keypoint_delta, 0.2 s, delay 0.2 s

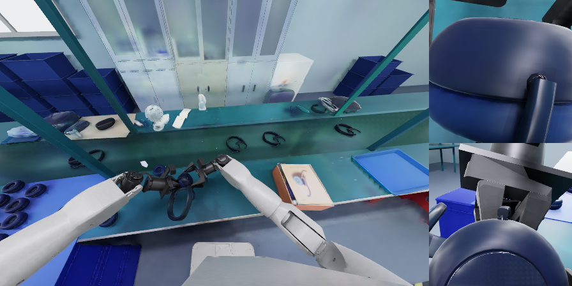R -141 570 250, -86 -1 -51, -51 -3 86, 80. L -177 592 229, 69 70 20, 48 -22 -85, 13. Base. Camera 775, 0 76 65, 100 1 0

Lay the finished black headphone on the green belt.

R507484500478505537520508467 L505494500497500511510494489 B500500500
